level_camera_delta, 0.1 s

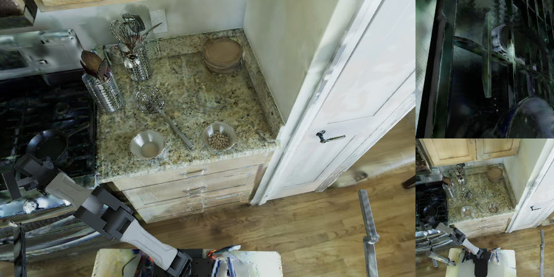R -619 916 430, -73 56 39, -16 -70 70, 42. Camera 966, 0 86 52, 100 0 0

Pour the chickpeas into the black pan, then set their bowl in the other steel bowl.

R515455491497503497502
